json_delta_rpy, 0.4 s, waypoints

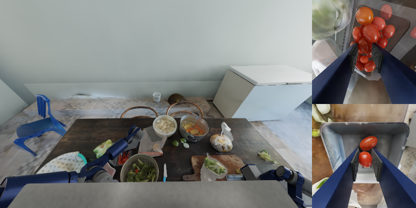R 250 -549 53, 1 -1 -100, -100 0 -1, 22. L 464 242 46, -11 35 -93, 43 -83 -36, 27. Base. Camera 115 -2 858, 76 -1 -65, -1 -100 0

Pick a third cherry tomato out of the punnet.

{"right": {"position": {"x": -1.0, "y": 3.1, "z": 1.8}, "rotation": {"roll": 0.3, "pitch": 0.2, "yaw": 0.7}, "grip": 0.38}, "left": {"position": {"x": 2.1, "y": 3.2, "z": -7.9}, "rotation": {"roll": 0.3, "pitch": -0.3, "yaw": -0.2}, "grip": 0.30}}
